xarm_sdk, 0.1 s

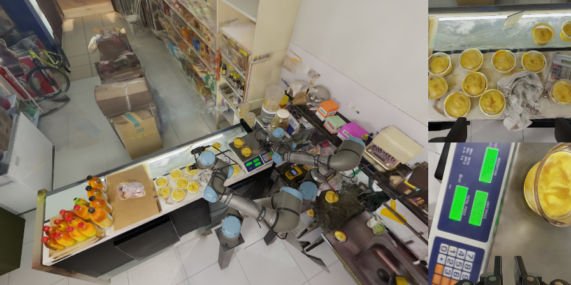R 472 -220 178, 31 12 -94, 88 34 34, 15. L 373 364 425, 48 1 -88, 1 -100 -1, 88. Camera -321 567 1529, 58 -26 -77, -41 -91 0
right.set_servo_cartesian([471.8, -220.1, 177.9, 160.4, -0.1, 110.9])
right.set_gripper_position(147)
left.set_servo_cartesian([373.1, 363.8, 424.5, -179.5, -28.6, 0.2])
left.set_gripper_position(850)

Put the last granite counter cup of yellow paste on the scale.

right.set_servo_cartesian([458.8, -312.0, 157.7, 161.4, 1.6, 110.6])
